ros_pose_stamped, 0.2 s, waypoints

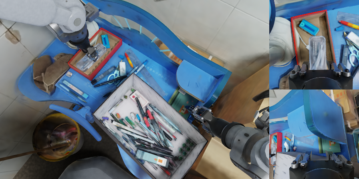R 513 -107 130, 24 55 -80, -12 -80 -59, 40. L 513 326 57, 9 3 -100, -13 -99 -5, 48. Camera 289 -29 780, 27 17 -95, 56 -83 1
right_pose: {position: {x: 0.5133, y: -0.1068, z: 0.1303}, orientation: {x: -0.943, y: 0.093, z: -0.097, w: 0.304}}
right_gripper: {position: 0.0397}
left_pose: {position: {x: 0.5125, y: 0.3256, z: 0.0569}, orientation: {x: -0.997, y: 0.066, z: -0.045, w: 0.020}}
left_gripper: {position: 0.0479}

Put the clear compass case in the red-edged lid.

right_pose: {position: {x: 0.5135, y: -0.1068, z: 0.1306}, orientation: {x: -0.943, y: 0.093, z: -0.097, w: 0.304}}
left_pose: {position: {x: 0.5115, y: 0.3275, z: 0.0500}, orientation: {x: -0.997, y: 0.067, z: -0.045, w: 0.022}}
left_gripper: {position: 0.0332}
